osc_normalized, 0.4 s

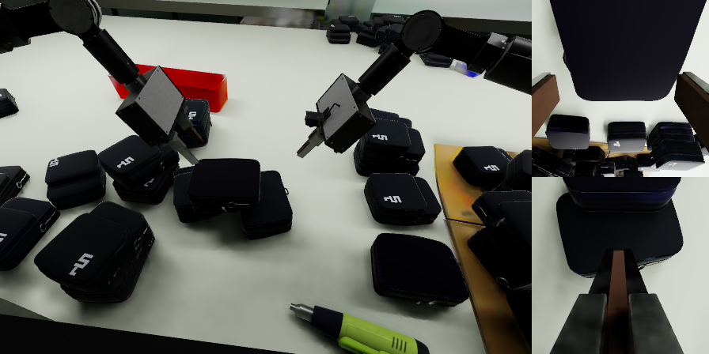R 570 -28 231, -5 53 -85, 99 10 1, 0. L 543 214 240, 5 -43 -90, 99 11 0, 61. Base. Head 6 47. Camera 132 8 612, 68 8 -73, 11 -99 0

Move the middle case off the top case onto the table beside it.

[-0.002, 0.131, -0.030, 0.022, 0.003, -0.015, 1.00, 0.012, 0.136, -0.029, 0.025, 0.000, -0.029, -0.65, 0.000, 0.000, 0.000, 0.000, 0.000]
